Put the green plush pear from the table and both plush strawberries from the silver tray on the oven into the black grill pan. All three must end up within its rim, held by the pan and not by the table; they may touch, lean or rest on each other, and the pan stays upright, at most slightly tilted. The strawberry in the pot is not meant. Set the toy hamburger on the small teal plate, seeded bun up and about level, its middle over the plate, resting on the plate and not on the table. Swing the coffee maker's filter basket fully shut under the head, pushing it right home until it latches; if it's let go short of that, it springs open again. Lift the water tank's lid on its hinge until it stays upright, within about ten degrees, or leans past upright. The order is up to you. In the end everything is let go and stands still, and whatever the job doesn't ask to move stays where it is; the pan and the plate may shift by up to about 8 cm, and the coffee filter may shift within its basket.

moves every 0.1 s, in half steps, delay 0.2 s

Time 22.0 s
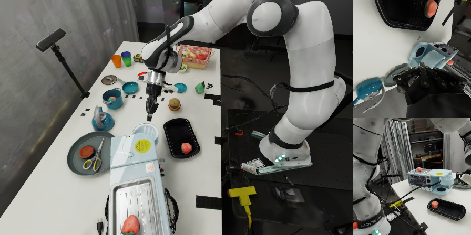C550 R470668382485567427545439435000e571554398

R504498500
R504498500
R504498500
R504498500
R504498500
R504498500
R504498500
R504498500
R504500500
R504500500
R504502500
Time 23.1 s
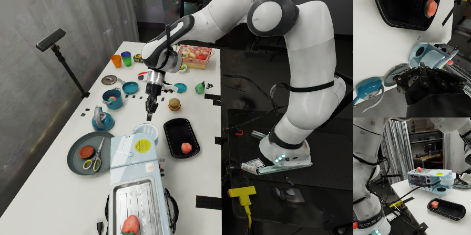C550 R470667382485567427546439435000e571553398

hold
hold
hold
hold
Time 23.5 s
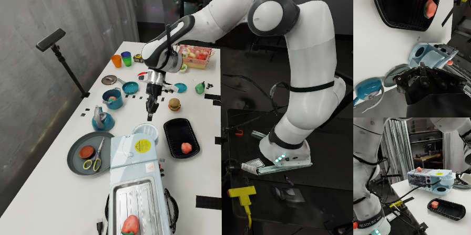C550 R471668382486567427545439435000e572553397

hold
R499500480
R500500461
R508500441
R515498429
R517498429501506503500
R519498436500506504500
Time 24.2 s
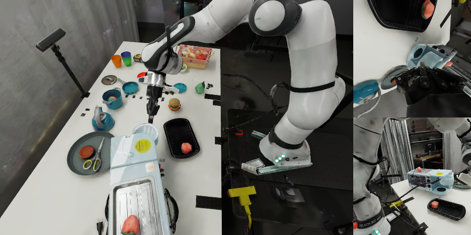C550 R472668377488567427546439436000e572552396

R515496441500506504500
R510496442500504506500
R502496445500504506500
R496498449500504506500
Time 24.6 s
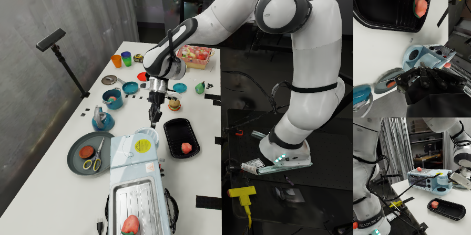C550 R476668367488568427544438435000e574548392

R491498458502502507500
R488498465501502509500
R484498470501504509500
R483496472499504508500
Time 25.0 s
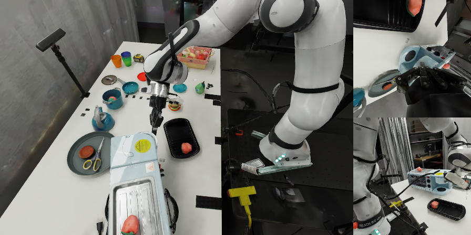C550 R478668361489568427544438435000e574546389

R483496478499504508500
R480496479499504508500
R478496480499504508500
R476496480499502508500
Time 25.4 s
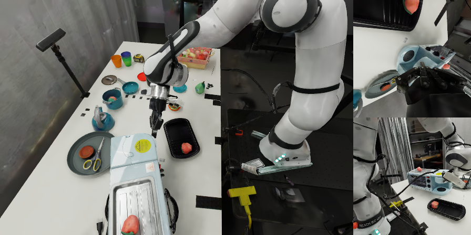C550 R478668358488568427544438435000e574546388

R478498480500502506500
R478498485500502506500
R478498489500504506500
R478498491500504506500
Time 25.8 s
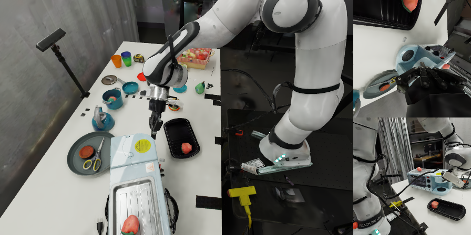C550 R478668356488568427544438435000e574545387

R480498492500504506500
R480498492500504506500
R481498493500502506500
R487498495
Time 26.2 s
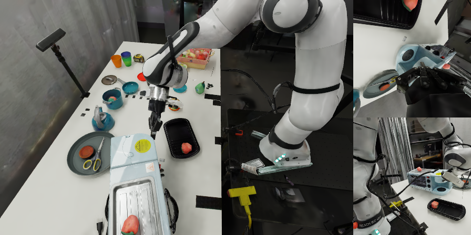C550 R476668356487568428544439434000e574545387

R490498494
R490498492
R490498492
R479498515
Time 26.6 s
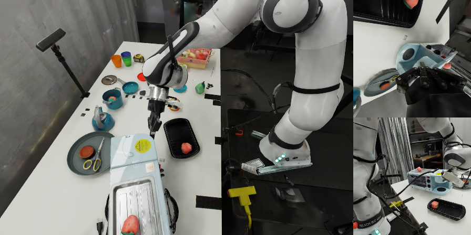C550 R476668356486568428544439434000e574546387

R468498537
R445496547
R429498554
R419502537
R415506520496496494500
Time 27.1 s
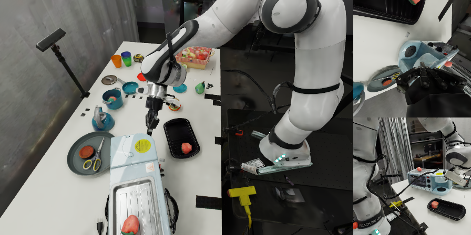C550 R470666361482568429545442433000e572547388

R412508504497496492500
R417508497497496492500
R437512501497496490500
R451514498497496490500
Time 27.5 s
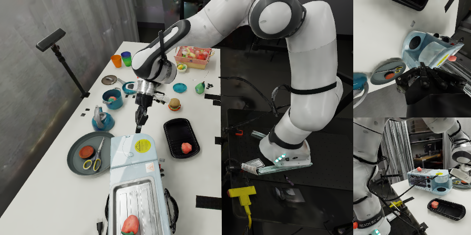C550 R457664361481567429546442433000e567552390

R464516499499496491500
R471516497499496491500
R477516498499496491500
R484516502499496491500
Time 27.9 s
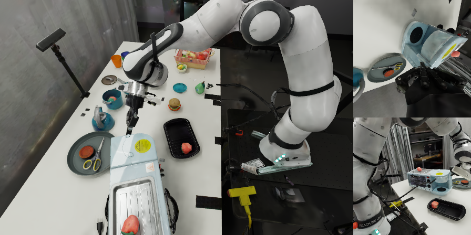C550 R450663358481567428546441434000e563557389

R495516502501496492500
R503516503501496492500
R510516502502496490500
R510516502502496490500
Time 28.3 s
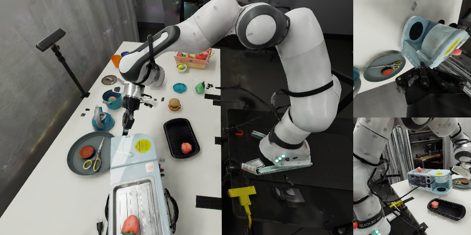C550 R447663355481566427546441434000e561559389

R512516498502496490500
R514516493501496492500
R514516493501496492500
R514516493501496492500
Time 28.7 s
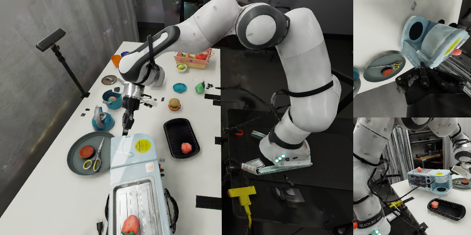C550 R447663355481566428546441434000e561559389

R514516493501496492500
R514516493501496492500
R514516493501496492500
R514516493501496492500
R514516493501496492500
R514516493501496492500
R512504496501496492500
R512492498501496492500
R512480496501496492500
R512468496500496494500
R510460491500494494500
R510456487500494494500
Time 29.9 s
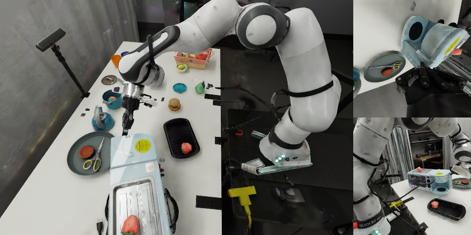C550 R447662355481567428545441433000e561558388

R508460480498496493500
R506466474499496491500
R499474474499496491500
R495478470499494491500
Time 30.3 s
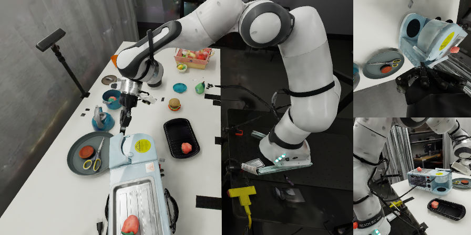C550 R445656355481567428545441433000e562556387

R489484468498492493500
R487490467497492492500
R489496468497492492500
R497502469495490490500
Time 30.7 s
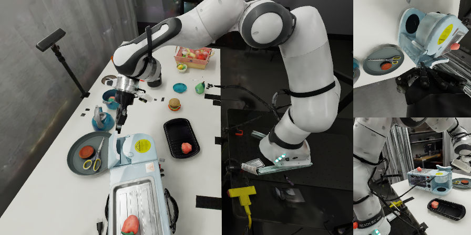C550 R442653354480568429545442432000e562556386

R499506470495490490500
R499508470495490490500
R490512481497494492500
R484512502498496493500
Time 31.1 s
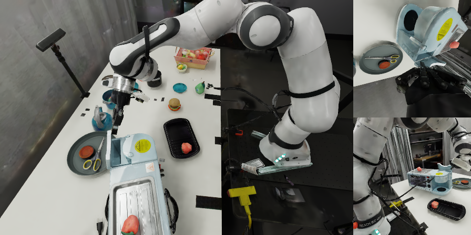C550 R440651349482567428546441434000e560558385

R483512515500498494500
R489512523
R493512523
R498512523500498494500
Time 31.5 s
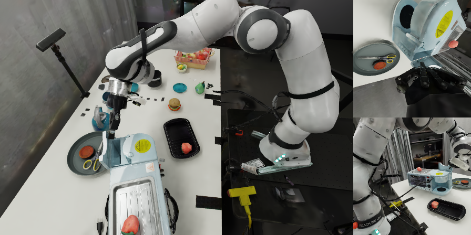C550 R438651346483567427546440434000e558559384

R500510522502498494500
R499510519
R499506513
R500504504
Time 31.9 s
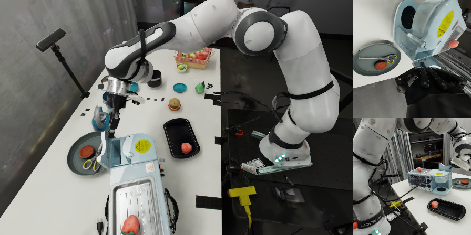C550 R438652348485567428545440434000e558561385

hold
hold
hold
hold
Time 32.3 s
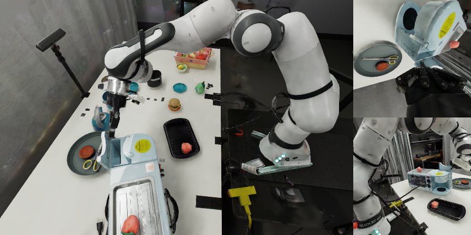C550 R437653349485567428545439434000e558561385

R523482501
R545466505
R568452492503502499540
R585442480505504498540
R586448452513510494540
R580460433519516490540
R569476418526522489540
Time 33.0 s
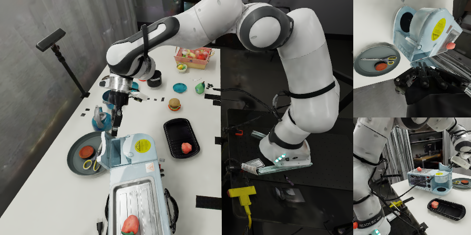C550 R442648348486569429545440434015e561556383

R560488412528522489540
R555496414530522490540
R554500422532522489540
R551500430532522489534
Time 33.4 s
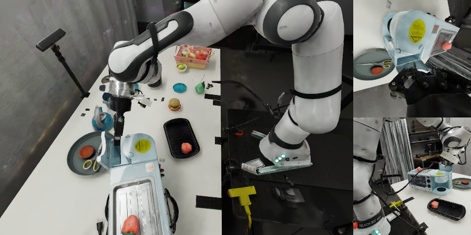C550 R450643332486577438535445424054e568546373

R548498433532522491526
R545496434532520491517
R545496434531520493508
R543496433529520492500
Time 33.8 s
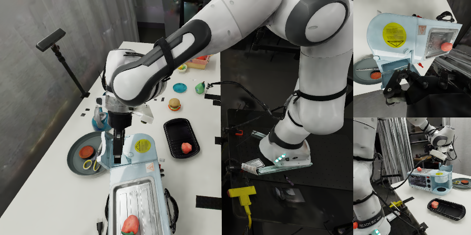C550 R454643320488585449525453415084e572541365

R542496431529522492500
R541496430529522492500
R537496429528520494500
R535494428526520493500
